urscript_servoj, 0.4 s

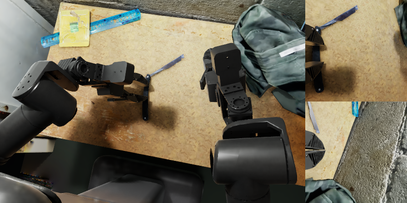R joints 11 -18 5 -141 -7 70 16, 427 -170 146, 71 33 -63, 42 -91 1, 0. L joints -6 25 -38 -116 -30 45 -67, 328 4 36, 5 -58 -82, -100 -8 -1, 30. Camera 187 -159 855, 14 15 -98, 20 -97 -13
servoj([0.1972, -0.3152, 0.0825, -2.4613, -0.1233, 1.2243, 0.2815]) # right
rq_move(255) # right
servoj([-0.1081, 0.4331, -0.6717, -2.0223, -0.5265, 0.7855, -1.1608]) # left
rq_move(173) # left

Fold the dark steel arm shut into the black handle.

servoj([0.0895, -0.3053, 0.2508, -2.2864, -0.1309, 1.1636, 0.2041]) # right
servoj([-0.0306, 0.4310, -0.5428, -1.9256, -0.3648, 0.5441, -1.0801]) # left
